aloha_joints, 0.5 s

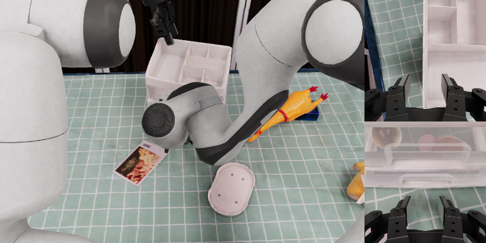R joints 2 32 34 -126 -97 142 81, 495 67 34, 56 -10 -82, -18 -98 0, 36. L joints -7 33 0 -77 -21 107 56, 698 100 255, -7 -34 -94, -99 17 1, 40. Camera -159 37 795, 69 2 -72, 4 -100 1
[-0.114, 0.572, 0.007, -1.345, -0.370, 1.863, 0.969, 0.47, 0.043, 0.557, 0.591, -2.200, -1.694, 2.479, 1.418, 0.42]

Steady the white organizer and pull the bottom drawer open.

[-0.121, 0.581, 0.002, -1.379, -0.375, 1.910, 0.974, 0.47, 0.040, 0.551, 0.590, -2.203, -1.692, 2.482, 1.416, 0.42]
